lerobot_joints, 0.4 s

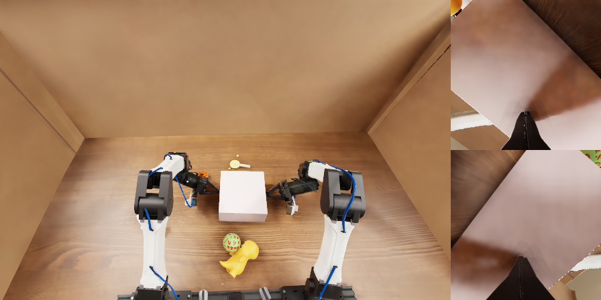R joints -9 130 83 -68 -65 112, 357 -153 69, -4 93 -37, -65 26 71, 0. L joints -5 138 101 -77 64 -108, 374 63 79, -25 -89 -39, 76 6 -64, 0. Camera -41 42 873, 62 -2 -78, -4 -100 0
{"right_j1.pos": -9.5, "right_j2.pos": 129.6, "right_j3.pos": 82.6, "right_j4.pos": -68.5, "right_j5.pos": -64.7, "right_j6.pos": 111.8, "right_grip.pos": 0, "left_j1.pos": -5.0, "left_j2.pos": 138.2, "left_j3.pos": 101.1, "left_j4.pos": -76.8, "left_j5.pos": 64.4, "left_j6.pos": -108.0, "left_grip.pos": 0}

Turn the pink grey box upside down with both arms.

{"right_j1.pos": -14.3, "right_j2.pos": 131.2, "right_j3.pos": 83.8, "right_j4.pos": -76.9, "right_j5.pos": -64.6, "right_j6.pos": 103.5, "right_grip.pos": 0, "left_j1.pos": -1.8, "left_j2.pos": 142.2, "left_j3.pos": 106.3, "left_j4.pos": -86.5, "left_j5.pos": 62.7, "left_j6.pos": -100.2, "left_grip.pos": 0}
